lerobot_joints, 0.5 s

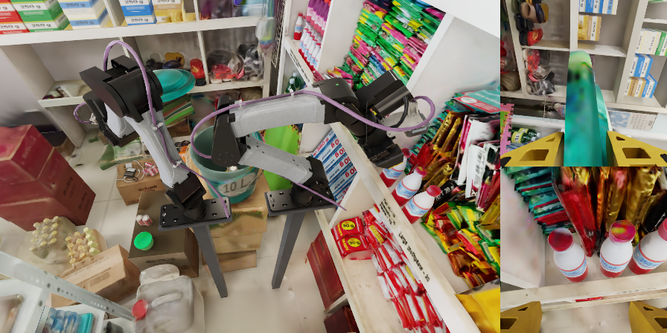R joints -96 30 41 -53 -3 4, -12 -357 212, -3 -75 -66, -99 11 -8, 55. L joints 42 103 39 58 44 -91, 398 367 178, 100 -3 -7, 7 9 99, 23. Camera -373 54 638, 64 -10 -76, -15 -99 0
{"right_j1.pos": -95.9, "right_j2.pos": 30.2, "right_j3.pos": 41.4, "right_j4.pos": -53.0, "right_j5.pos": -2.8, "right_j6.pos": 3.8, "right_grip.pos": 60, "left_j1.pos": 42.4, "left_j2.pos": 103.2, "left_j3.pos": 39.5, "left_j4.pos": 58.1, "left_j5.pos": 44.3, "left_j6.pos": -91.1, "left_grip.pos": 25}

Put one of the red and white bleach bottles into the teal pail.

{"right_j1.pos": -100.3, "right_j2.pos": 34.2, "right_j3.pos": 38.8, "right_j4.pos": -44.7, "right_j5.pos": -0.6, "right_j6.pos": 0.3, "right_grip.pos": 59, "left_j1.pos": 42.4, "left_j2.pos": 103.2, "left_j3.pos": 39.5, "left_j4.pos": 58.1, "left_j5.pos": 44.3, "left_j6.pos": -91.1, "left_grip.pos": 0}
